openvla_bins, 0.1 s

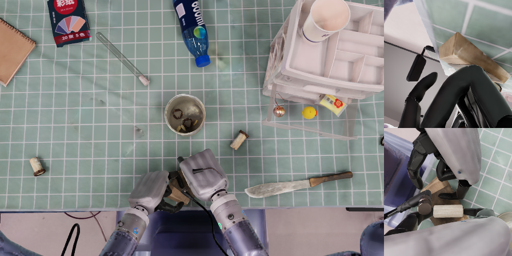R -4 124 728, -36 27 89, -41 -90 11, 49, tips 0 90 125, -12 130 146, -13 78 80, -33 85 79, -50 86 72. L -28 175 746, 84 25 49, 0 -90 45, 36, tips 15 93 120, 35 125 144, 29 86 80, 43 86 70, 61 88 61. Camera 801, -2 -11 -99

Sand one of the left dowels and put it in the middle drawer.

127 132 132 128 129 127 0 128 128 128 128 128 128 128 128 128 128 128 128 128 128 128 126 129 131 128 128 128 107 128 128 128 128 128 128 128 128 128 128 128 128 128 128 128
